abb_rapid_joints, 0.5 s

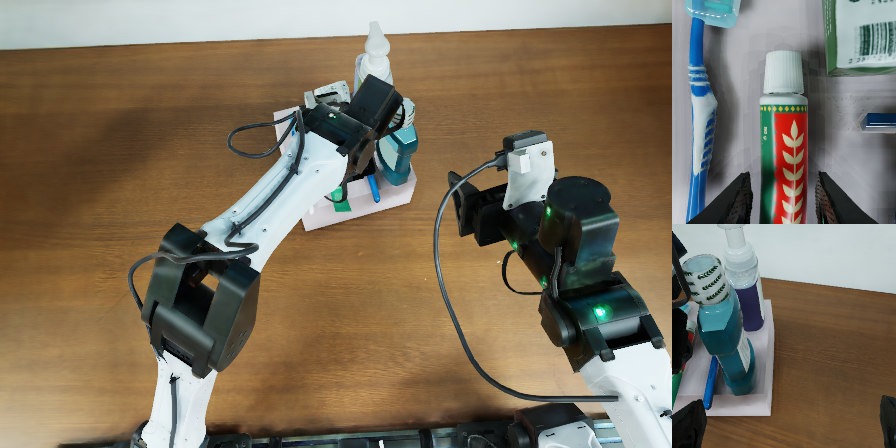R joints 10 54 44 -17 -4 -1, 329 -179 257, 87 22 -44, 24 -97 -1, 83. L joints -36 124 106 -56 -19 -46, 427 16 113, 40 11 -91, 25 -97 -1, 30. Camera 22 29 899, 36 -2 -93, -5 -100 0
T_ROB_R: MoveAbsJ [10.2,53.8,43.7,-16.8,-3.6,-0.9], vmax, fine, tool0;
T_ROB_R: g_MoveTo 83.1;
T_ROB_L: MoveAbsJ [-35.9,123.5,105.8,-56.2,-19.0,-45.6], vmax, fine, tool0;
T_ROB_L: g_MoveTo 30.2;

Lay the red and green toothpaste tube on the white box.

T_ROB_R: MoveAbsJ [9.9,53.8,43.6,-16.8,-3.4,-1.2], vmax, fine, tool0;
T_ROB_R: g_MoveTo 83.7;
T_ROB_L: MoveAbsJ [-36.1,109.0,106.0,-57.3,-19.1,-45.7], vmax, fine, tool0;
T_ROB_L: g_MoveTo 47.4;
